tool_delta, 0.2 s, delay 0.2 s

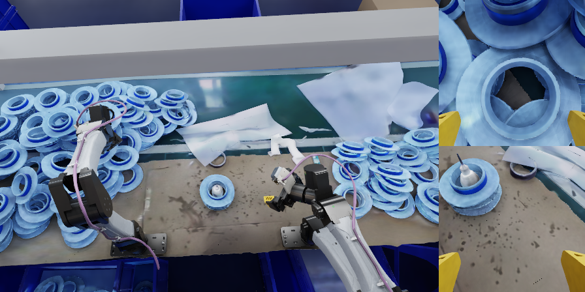R 170 827 282, -67 62 41, 53 0 85, 89. L -483 807 431, -54 83 16, 56 21 80, 92. Camera 956, -2 88 48, 100 2 0

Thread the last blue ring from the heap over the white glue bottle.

R500500500500500500501 L513507524496501500501
